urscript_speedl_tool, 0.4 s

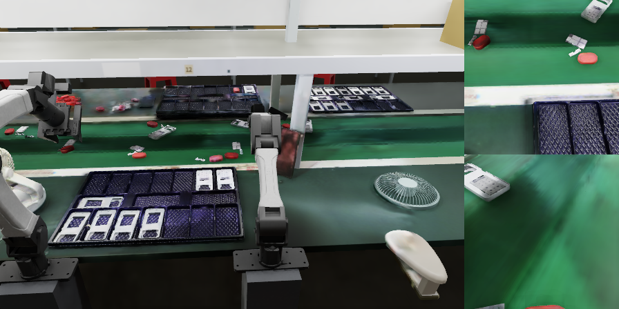R 212 655 1265, 75 50 44, 51 1 -86, 74. L -529 460 942, -2 67 74, 100 -1 3, 73. Camera 677, 0 48 88, 100 0 0

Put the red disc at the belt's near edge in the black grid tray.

speedl(in_tool([0.001, 0.001, 0.000, 0.00, 0.00, 0.00]), a=5) # right
rq_move(1) # right
speedl(in_tool([0.000, 0.000, 0.000, 0.00, 0.00, 0.00]), a=5) # left
rq_move(3) # left
